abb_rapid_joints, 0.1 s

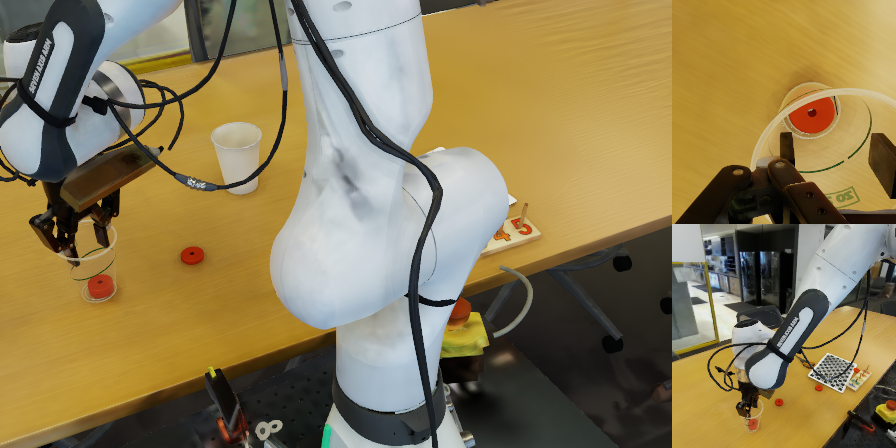R joints 10 18 13 -132 -8 150 6, 481 217 90, 0 1 -100, -41 91 1, 51. Camera -465 319 832, 69 -38 -62, -49 -87 -1
MoveAbsJ [10.3,17.8,13.0,-132.3,-8.5,150.4,5.9], vmax, fine, tool0;
g_MoveTo 51.1;

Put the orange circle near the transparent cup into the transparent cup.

MoveAbsJ [10.3,18.1,12.9,-132.2,-8.8,150.6,6.3], vmax, fine, tool0;
g_MoveTo 52.1;
